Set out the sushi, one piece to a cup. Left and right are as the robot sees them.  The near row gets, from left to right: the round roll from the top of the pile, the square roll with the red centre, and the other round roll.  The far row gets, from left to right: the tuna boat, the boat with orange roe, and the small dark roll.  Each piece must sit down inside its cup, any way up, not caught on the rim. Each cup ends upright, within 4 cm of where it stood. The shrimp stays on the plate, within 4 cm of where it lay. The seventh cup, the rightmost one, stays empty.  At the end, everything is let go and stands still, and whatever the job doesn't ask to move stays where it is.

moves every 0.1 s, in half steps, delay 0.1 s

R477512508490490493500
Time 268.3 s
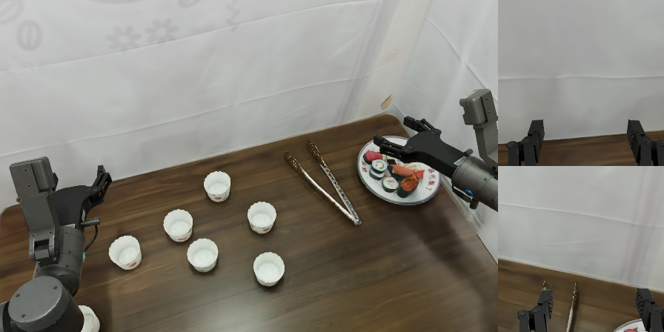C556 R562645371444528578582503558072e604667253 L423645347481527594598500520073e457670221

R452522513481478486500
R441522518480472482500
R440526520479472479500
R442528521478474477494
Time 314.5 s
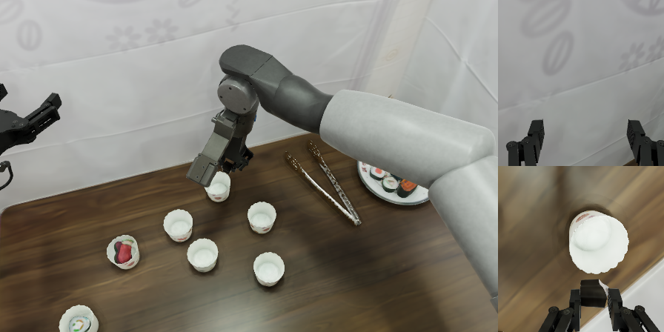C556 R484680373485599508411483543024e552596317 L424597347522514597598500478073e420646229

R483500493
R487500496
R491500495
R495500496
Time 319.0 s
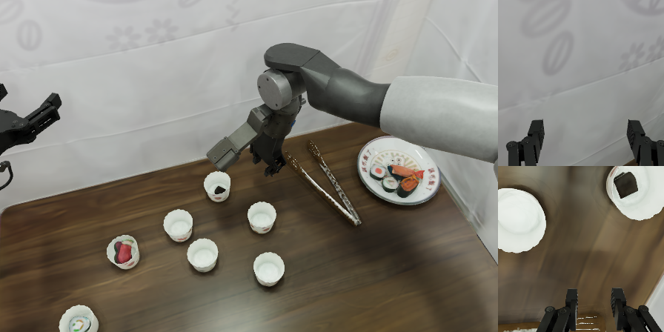C556 R504678371488599507439487578030e574589321 L424597347522514597598500478073e420646229

R569504506495532503500
R568504503493532502500
R567504505493532502500
R567504507495532503500
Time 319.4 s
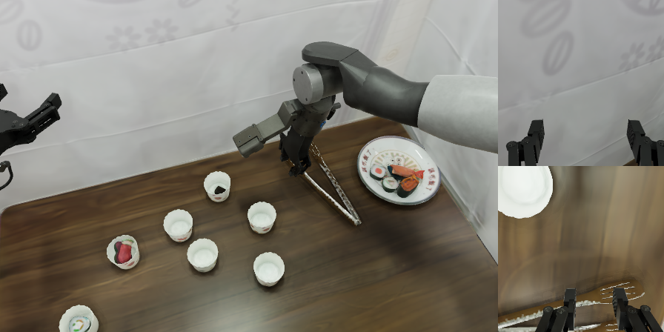C556 R519679372488599506460490591032e585589321 L424597347522514597598500478073e420646229

R569502508495532503500
R567502507495532503500
R567502507496532505505
R567504507496532505505
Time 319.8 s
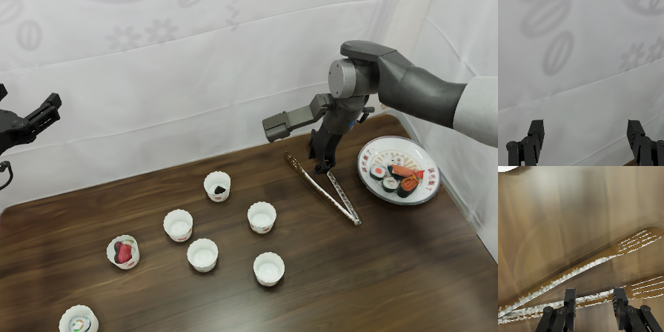C556 R533680374487599505483493598033e596589319 L424597347522514597598500478073e420646229

R567502507496532505500
R565502506496532505500
R565502506496532507500e556522479
R565502506496532507500e554524478
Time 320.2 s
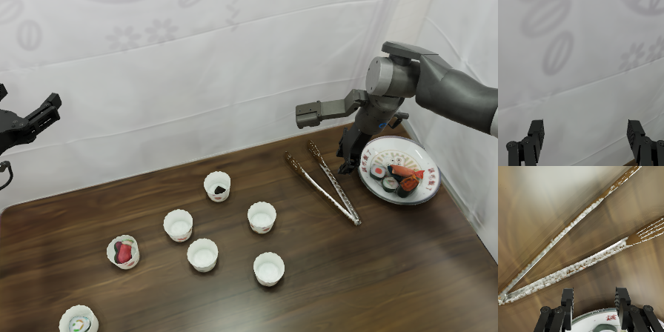C556 R548681376486599506506495600037e607591315 L424597347522514597598500478073e420646229

R565504506496532507500
R560502507498530506500
R536500504499520504500
R529500502499516504505
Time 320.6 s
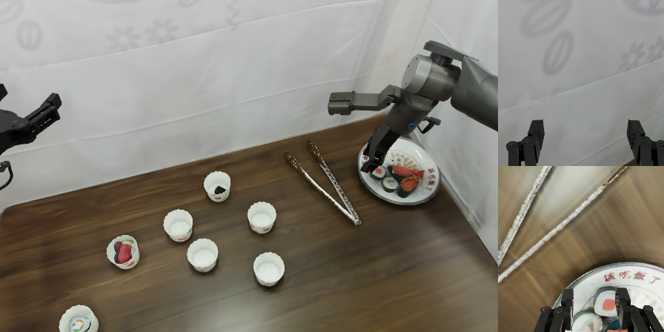C556 R561682377484598507528497596037e616594311 L424597347522514597598500478073e420646229

R530500503499516504505
R538502505499518504500
R526502503499514504500
R520502504499510502500
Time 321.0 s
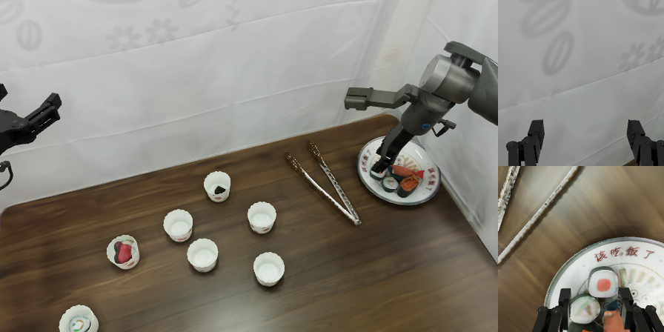C556 R567682378483598509538499592041e620595308 L424597347522514597598500478073e420646229

R516500503499508502500
R514500502499508502500
R514500502499508502500
R512500503501506502500
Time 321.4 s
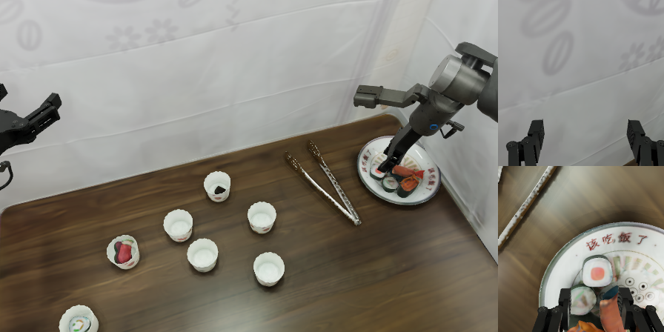C556 R571682378482598509544500590041e622596307 L424597347522514597598500478073e420646229

R512500503501506502500
R508500500499506502500
hold
hold
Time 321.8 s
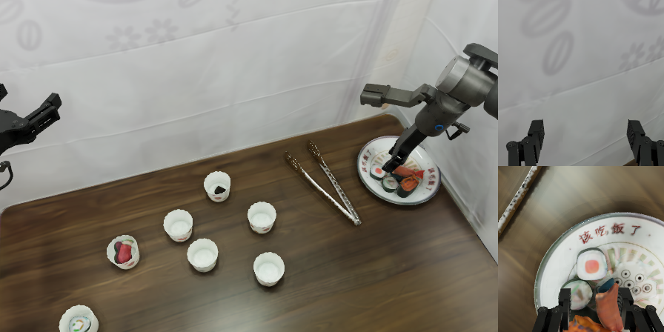C556 R573683378482598510547500588041e624597306 L424597347522514597598500478073e420646229

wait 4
R497520503
R494538505
R492536500
R492528500500502500500
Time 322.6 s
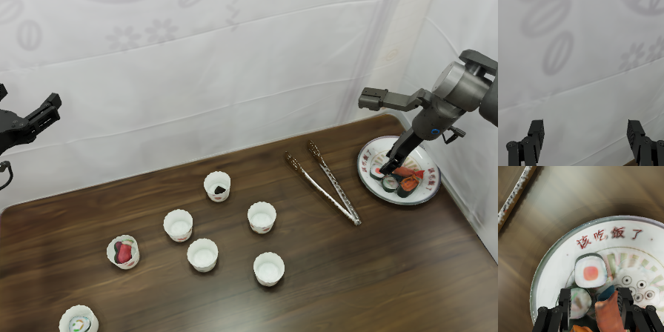C556 R573687379482598510548500588041e623598307 L424597347522514597598500478073e420646229

R491524502
R493524502
R493516502
R495514503
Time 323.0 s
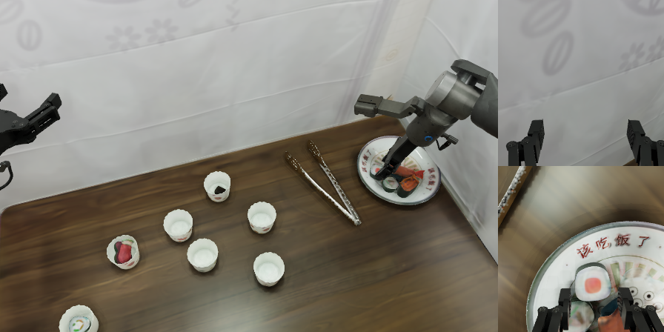C556 R572692379482598510549500587041e622600308 L424597347522514597598500478073e420646229

R493512502
R494514500
R494514500
R496514501
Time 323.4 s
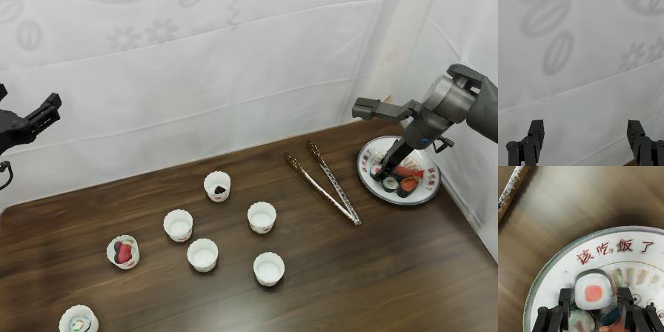C556 R571694379482598510549500587041e621601308 L424597347522514597598500478073e420646229

R496508501
R496502501500498500478
R496500501500498500478
R496500501500498500485
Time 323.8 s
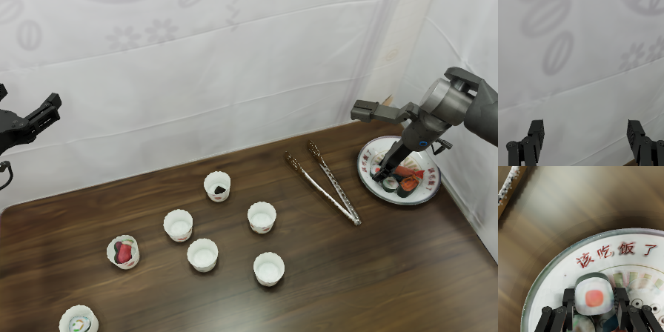C556 R571696379482598510549500587034e620602309 L424597347522514597598500478073e420646229

R498500501500500500487
R498500499500500500487
R498500499500500500487
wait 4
R498472499
R500446500
R498430501501498502490
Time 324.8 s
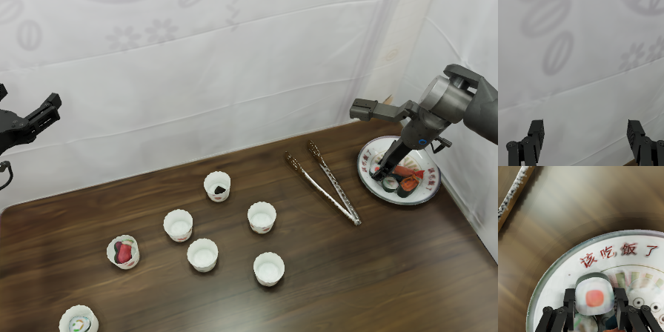C556 R570693379482598510549500587033e620601309 L424597347522514597598500478073e420646229

R495430496
R479440488500494500490
R464450481501490498490
R450472473501486498490
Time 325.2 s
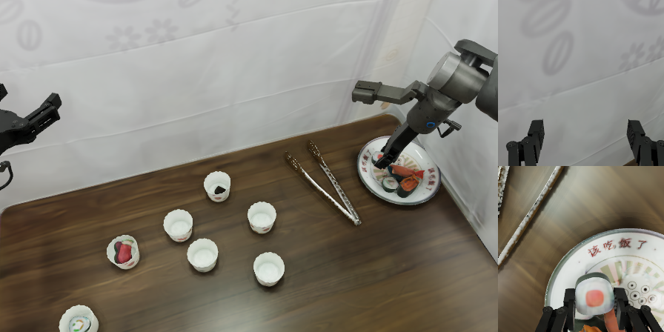C556 R567680378481598509546500589033e622596308 L424597347522514597598500478073e420646229

R441486468500484500490
R437496465500484500490
R437496467502486501490
R437500465500486500490
